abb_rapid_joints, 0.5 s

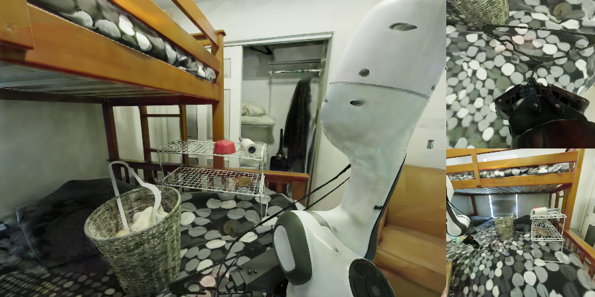R joints 61 17 -15 -150 -117 156 -20, 324 272 64, 58 0 -82, 2 -100 1, 8. Camera 67 517 556, 85 -49 -20, -51 -86 0
MoveAbsJ [60.7,16.7,-14.7,-149.6,-117.3,156.1,-19.7], vmax, fine, tool0;
g_MoveTo 8.4;

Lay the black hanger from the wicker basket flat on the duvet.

MoveAbsJ [58.7,22.3,-13.1,-146.3,-123.9,156.9,-12.2], vmax, fine, tool0;
g_MoveTo 0.0;
